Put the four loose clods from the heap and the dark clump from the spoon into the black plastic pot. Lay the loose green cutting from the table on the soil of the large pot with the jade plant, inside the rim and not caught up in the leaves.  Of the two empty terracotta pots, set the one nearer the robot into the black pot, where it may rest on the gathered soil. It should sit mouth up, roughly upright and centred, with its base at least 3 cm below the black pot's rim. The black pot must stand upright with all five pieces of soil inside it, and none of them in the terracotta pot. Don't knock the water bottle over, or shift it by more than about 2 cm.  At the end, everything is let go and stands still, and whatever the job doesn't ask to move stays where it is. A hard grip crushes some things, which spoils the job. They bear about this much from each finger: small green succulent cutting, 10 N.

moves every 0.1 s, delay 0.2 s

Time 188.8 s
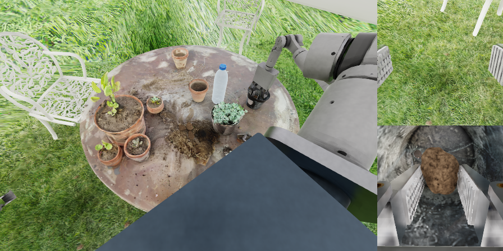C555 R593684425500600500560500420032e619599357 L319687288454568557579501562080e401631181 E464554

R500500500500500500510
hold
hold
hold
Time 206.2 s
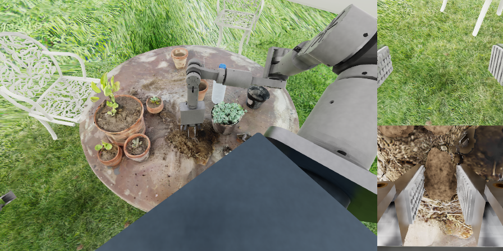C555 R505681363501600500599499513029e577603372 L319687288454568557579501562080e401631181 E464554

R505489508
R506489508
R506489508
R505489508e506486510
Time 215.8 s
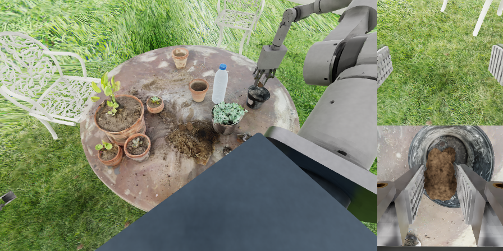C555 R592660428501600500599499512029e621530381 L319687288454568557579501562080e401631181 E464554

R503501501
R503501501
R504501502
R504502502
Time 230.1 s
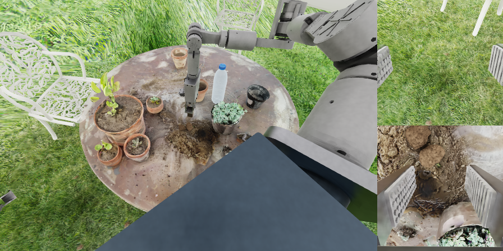C555 R504662381500600501521499598046e576577389 L319687288454568557578501562080e401631181 E464554

R490505495500496501500
R491505495500496501500
R493505496500497500500
R494506497
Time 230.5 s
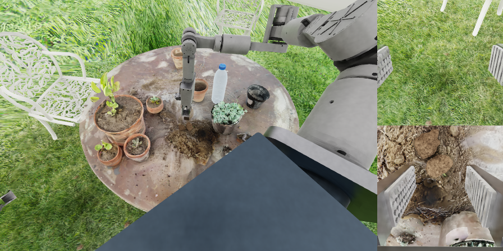C555 R500664378500600501516499599046e572580388 L319687288454568557578501562080e401631181 E464554

R495506498500498500500
R495505497
R496504497499498500500
R496504498
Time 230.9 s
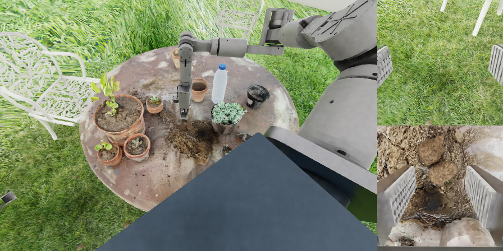C555 R497667377500600501512499599046e569581387 L319687288454568557578501562080e401631181 E464554

R497504499500499500500
R497504498
R497503498500498500500
R497503498
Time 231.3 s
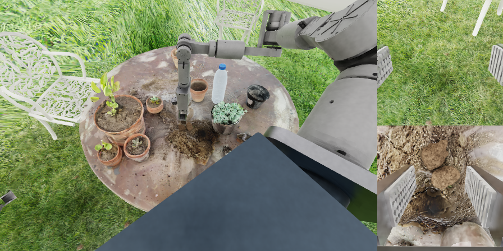C555 R496668376500600501511499599046e568582387 L319687288454568557578501562080e401631181 E464554

R497503499
R497503499
R498503499500499500500
R498503499
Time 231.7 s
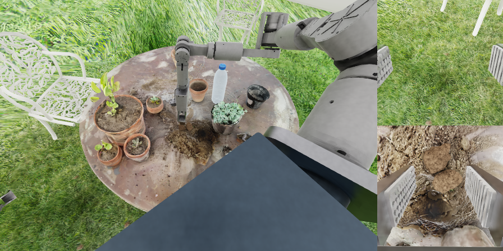C555 R495670376500600501509499600046e567583386 L319687288454568557578501562080e401631181 E464554

R497503499500498500500
R497502498
R498502498
R497503499
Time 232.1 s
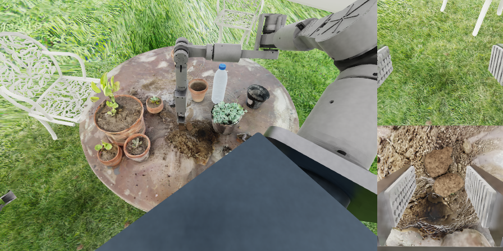C555 R494671375500600501507499600046e566584386 L319687288454568557578501562080e401631181 E464554

R498502499
hold
hold
hold
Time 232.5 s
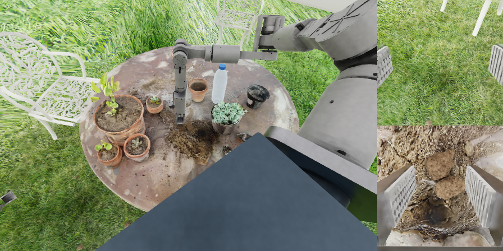C555 R493672375500600501507499600046e565585385 L319687288454568557578501562080e401631181 E464554

hold
R500506500500499500500
R500511500
R500512499
R500510499
R500509500
R500509500
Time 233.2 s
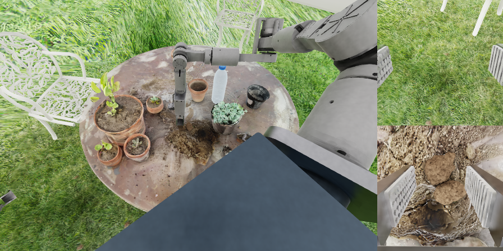C555 R493676375500600501506499600046e565587384 L319687288454568557578501562080e401631181 E464554

R500508499
R500507499
R500507500
R500506500
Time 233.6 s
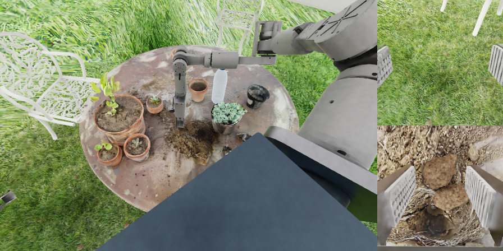C555 R493679375500600501506499600046e565588383 L319687288454568557578501562080e401631181 E464554

R500505499
R500505499
R500505500
R500504500
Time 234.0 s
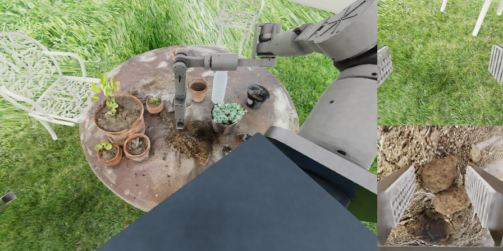C555 R493681375500600501506499600046e565589382 L319687288454568557578501562080e401631181 E464554

R501503500
R500503499
R500504500
R500504500500499500500
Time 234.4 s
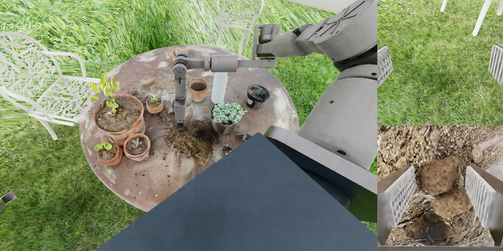C555 R493683375500600501506499600046e565590382 L319687288454568557578501562080e401631181 E464554

R500504500
R500504499
R500504499
R500504500
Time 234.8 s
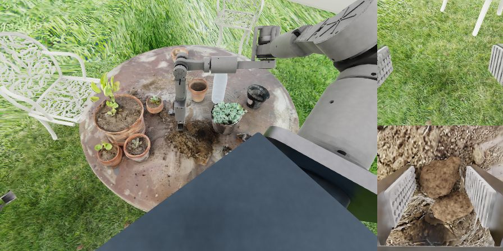C555 R493684375500600501505499600046e565591381 L319687288454568557578501562080e401631181 E464554

R500504500
R500502500500500500495
R500501499500500500495
R500500500500500500495
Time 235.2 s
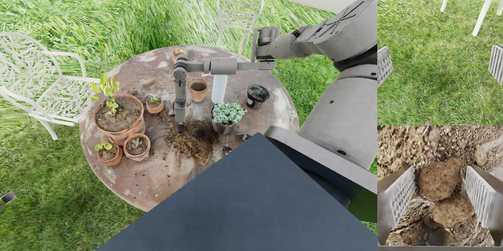C555 R493686375500600501505499600046e565591381 L319687288454568557578501562080e401631181 E464554

R500500500500500500495
R500500500500500500495
R500500500500500500495
R500500500500500500495
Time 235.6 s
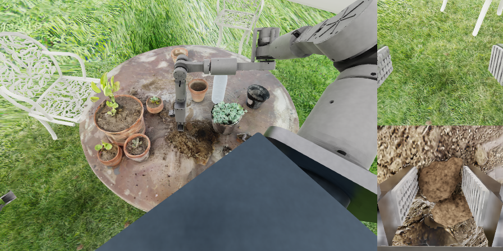C555 R493686375500600501505499600039e565592381 L319687288454568557578501562080e401631181 E464554

R500500500500500500495
R500500500500500500495
R500500500500500500508
hold
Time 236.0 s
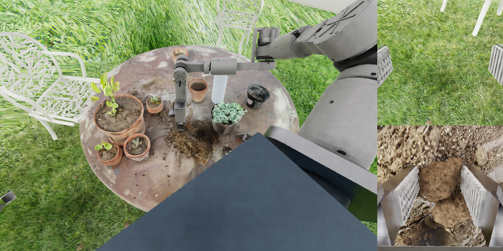C555 R493686375500600501505499600038e565592381 L319687288454568557578501562080e401631181 E464554

hold
hold
R500494500
R500488500
R501486501
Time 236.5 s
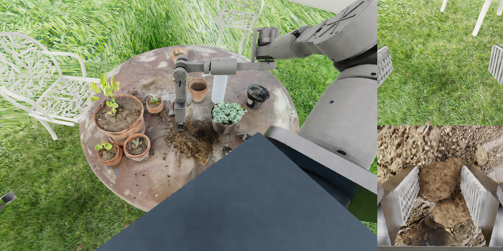C555 R493686374500600501505499600038e565591381 L319687288454568557578501562080e401631181 E464554

R500485501
R500486501
R500492501
R503493503
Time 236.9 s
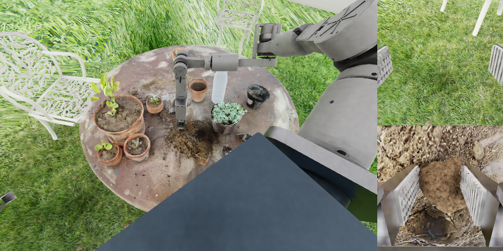C555 R494681374500600501505499600038e565589383 L319687288454568557578501562080e401631181 E464554

R507490504
R508488505
R508489504
R508489504
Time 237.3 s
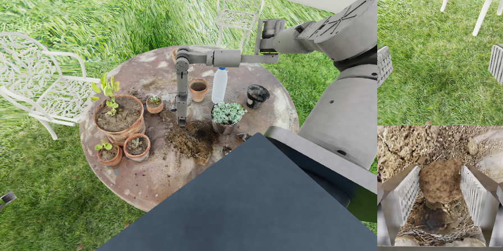C555 R495677375500600501504499600038e567586384 L319687288454568557578501562080e401631181 E464554

R508488505
R508488505500501500500
R504493503
R505494503
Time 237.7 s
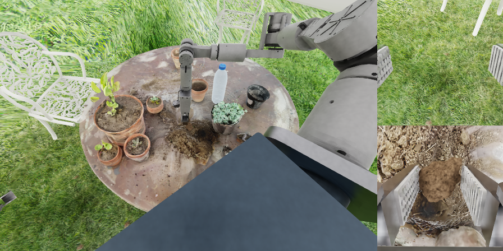C555 R498672377500600501505499600038e570583386 L319687288454568557578501562080e401631181 E464554

R508492504
R509490505500501500500
R509490505
R509490506
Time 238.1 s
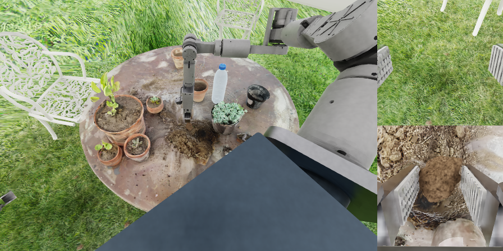C555 R501668378500600500505500600038e573580388 L319687288454568557578501562080e401631181 E464554

R510490506501501499500
R510489505
R505493503
R506494504
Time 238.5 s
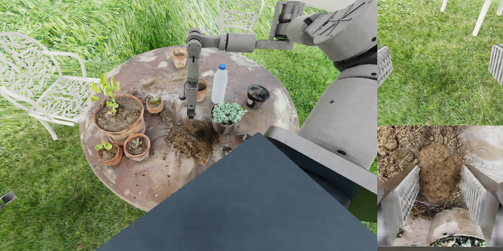C555 R505664380501600501507499600038e576577389 L319687288454568557578501562080e401631181 E464554

R509492504500501500500
R510491506
R510491506
R510491506
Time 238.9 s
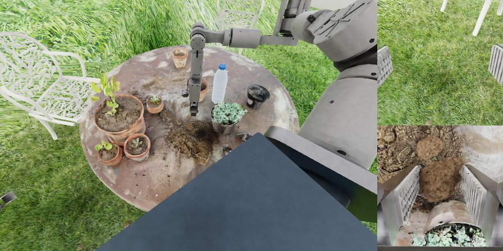C555 R508661382500600501508499600038e579574390 L319687288454568557578501562080e401631181 E464554

R510491506500501500500
R510491505
R507494503
R507495504
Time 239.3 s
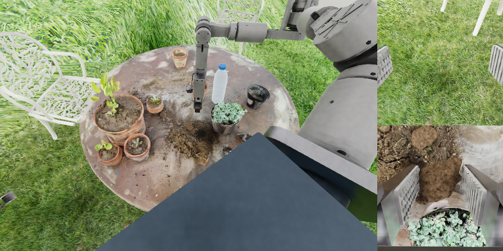C555 R512657384501600501509499600038e583570391 L319687288454568557578501562080e401631181 E464554

R510494505
R512493507500501500500
R512494507
R512494506
